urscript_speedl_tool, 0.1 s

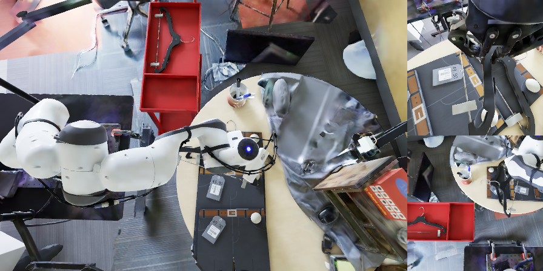R 113 1098 170, -6 100 6, 53 -2 85, 25. Camera 1197, 0 97 24, 100 0 0

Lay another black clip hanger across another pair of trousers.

speedl(in_tool([-0.141, -0.105, -0.020, 0.06, -0.02, -0.31]), a=5)
rq_move(255)
